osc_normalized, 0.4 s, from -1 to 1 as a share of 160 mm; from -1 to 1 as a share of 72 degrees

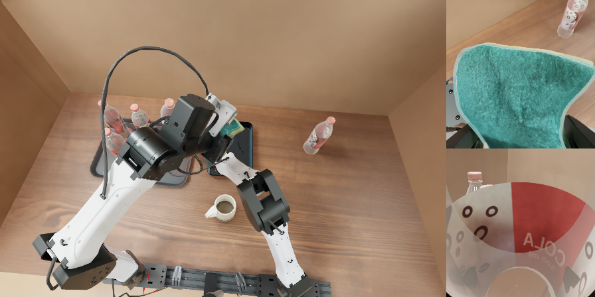R 501 195 204, 50 86 -6, 86 -50 6, 62. L 341 1 387, 60 -43 -68, -58 -81 0, 59. Camera 26 -20 895, 48 2 -88, 8 -100 2

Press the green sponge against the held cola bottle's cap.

[0.030, 0.044, -0.006, 0.005, -0.008, 0.007, 0.01, 0.001, 0.000, 0.002, 0.000, 0.000, 0.000, 0.39]
